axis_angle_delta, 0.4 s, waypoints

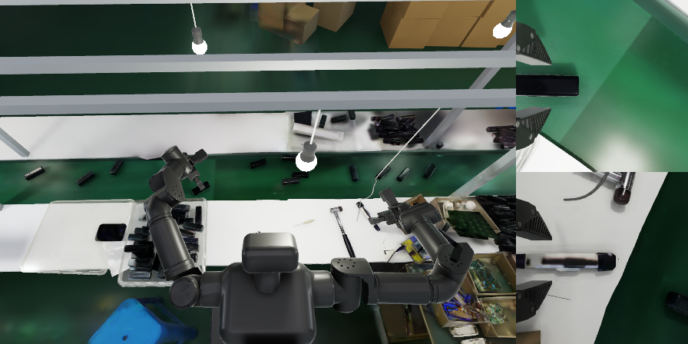R 378 -561 51, 30 15 -94, 44 -90 0, 52. L 585 320 60, 8 -11 -99, -81 -58 0, 53. Camera -140 30 1341, 52 -1 -85, -2 -100 0

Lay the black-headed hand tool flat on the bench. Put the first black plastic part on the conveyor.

right position: 0.1 0.0 0.1; rotation: -0.26 -0.89 -0.37 0.2; gripper: 5.1
left position: -3.2 0.6 2.5; rotation: 0.19 0.00 -0.98 17.6; gripper: 5.4
